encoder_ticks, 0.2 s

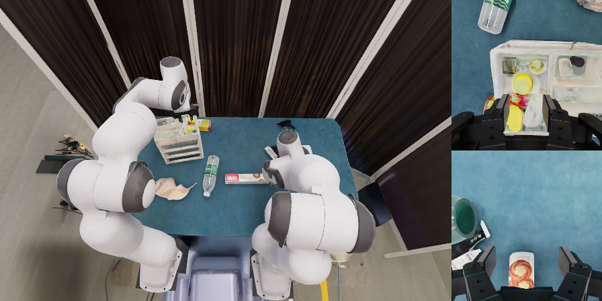R joints -26 -11 18 -159 -26 150 55, 388 -338 137, 3 -28 -96, -100 -9 -1, 64. L joints -13 0 6 -118 0 119 112, 549 174 297, 2 -1 -100, -26 96 -1, 35. Camera -100 -48 1187, 48 3 -87, 6 -100 0
1755,1927,2252,244,1751,3751,2673,64,1896,2049,2112,706,2043,3404,3324,35

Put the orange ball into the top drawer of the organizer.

1754,1920,2252,239,1749,3750,2673,65,1896,2070,2112,736,2044,3381,3319,35
